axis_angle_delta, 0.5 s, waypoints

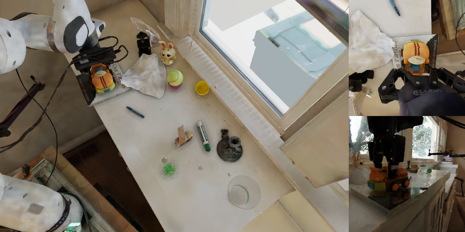R 457 242 57, -1 -3 -100, -90 43 0, 66. Camera 203 -356 811, 35 29 -89, 65 -76 1

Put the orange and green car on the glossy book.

position: -0.3 0.6 -0.3; rotation: 0.81 -0.24 -0.53 2.0; gripper: 2.6
